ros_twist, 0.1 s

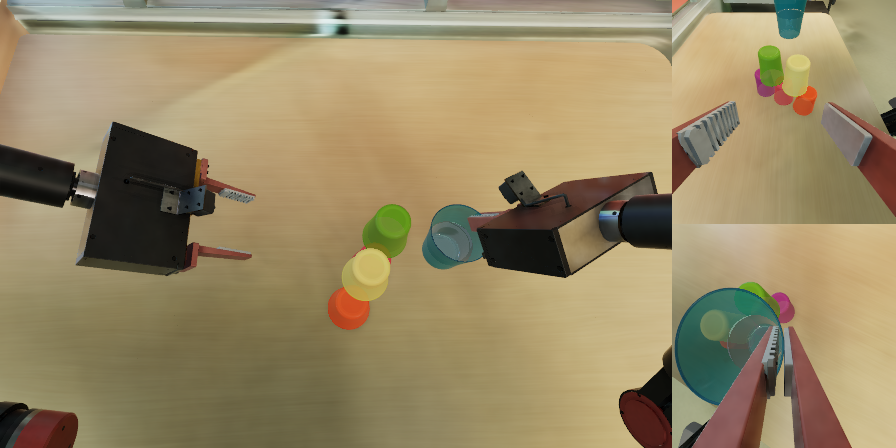R 453 -148 249, 32 31 -89, 45 -88 -14, 4. L 453 158 245, 0 -77 -64, -100 1 -1, 70. Camera 297 60 682, 34 -5 -94, -2 -100 4

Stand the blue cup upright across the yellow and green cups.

right_twist: {linear: {x: 0.021, y: 0.137, z: 0.095}, angular: {x: 0.01, y: 0.05, z: -0.10}}
right_gripper: {position: 0.000}
left_twist: {linear: {x: 0.000, y: 0.000, z: 0.000}, angular: {x: 0.00, y: 0.00, z: 0.00}}
left_gripper: {position: 0.070}
